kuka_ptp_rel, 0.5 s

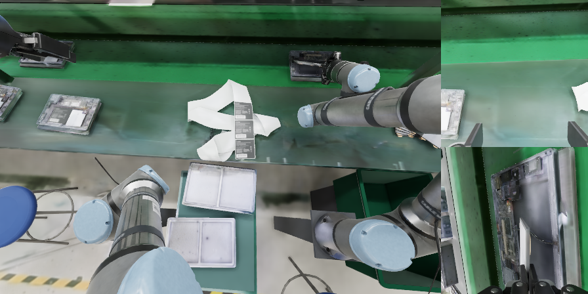R joints -74 -121 -121 21 77 106, 695 -383 95, 77 -2 -64, -64 9 -77, 5. L joints -45 -53 -110 -87 70 43, 370 441 431, 48 0 -88, -2 -100 -1, 87. Camera 51 15 753, 33 6 -94, 7 -100 -4

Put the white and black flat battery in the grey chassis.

R: PTP_REL {A1 -2.38, A2 -2.80, A3 1.61, A4 3.95, A5 1.85, A6 -3.80}
R: GRIP(0.1)
L: GRIP(87.4)
